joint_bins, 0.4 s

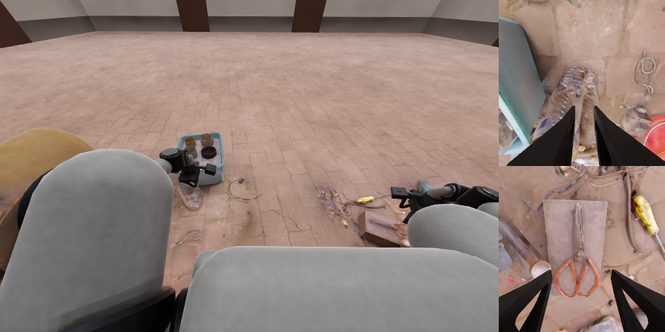R joints 20 70 24 -91 -13 0 -76, 377 -553 167, 5 9 -99, 92 -40 1, 69. L joints -18 53 -27 -102 -34 25 -77, 507 310 184, 2 1 -100, -100 -7 -2, 21. Torso joints 22. Base. Camera 65 61 751, 70 0 -71, 1 -100 0

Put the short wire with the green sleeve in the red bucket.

128 128 128 128 128 128 128 199 138 123 88 92 99 146 131 75 128 128 128 128
